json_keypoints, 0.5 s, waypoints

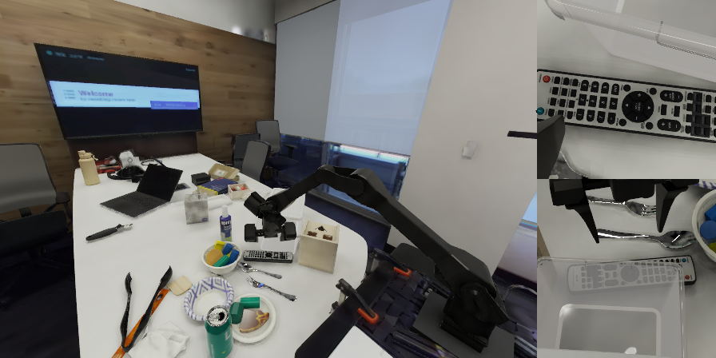R 547 51 114, 40 -32 -86, -59 -81 2, 86. Camera 43 501 609, 71 -62 -34, -65 -76 3
{"arm": {"points": [498.7, 89.3, 217.0, 578.0, 94.2, 112.6, 515.8, 8.5, 115.1]}}

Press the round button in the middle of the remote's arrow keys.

{"arm": {"points": [498.1, 95.5, 181.7, 577.5, 96.3, 77.3, 512.3, 12.8, 80.9]}}
